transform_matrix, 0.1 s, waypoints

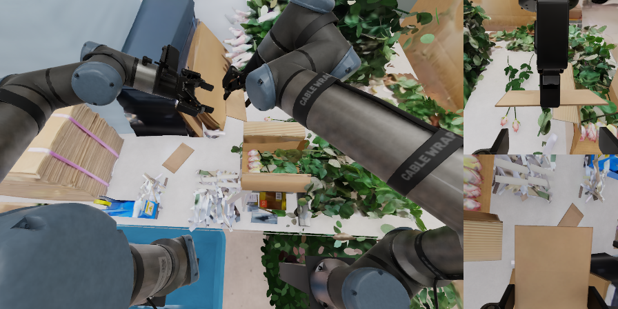R 497 21 290, -5 50 -87, -8 86 50, 74. L 489 89 304, 7 -86 -50, -100 -9 1, 87. Camera 69 2 761, 46 4 -89, 5 -100 -3
right matrix: -0.996 -0.081 -0.048 0.497 -0.094 0.862 0.499 0.021 0.001 0.501 -0.865 0.290; gripper: 0.074
left matrix: 0.056 -0.996 0.073 0.489 -0.500 -0.091 -0.861 0.089 0.864 0.011 -0.503 0.304; gripper: 0.087

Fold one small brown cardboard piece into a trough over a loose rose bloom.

right matrix: -0.996 -0.084 -0.043 0.497 -0.094 0.864 0.495 0.020 -0.005 0.497 -0.868 0.290; gripper: 0.053
left matrix: 0.057 -0.996 0.074 0.492 -0.500 -0.092 -0.861 0.041 0.864 0.012 -0.503 0.286; gripper: 0.088
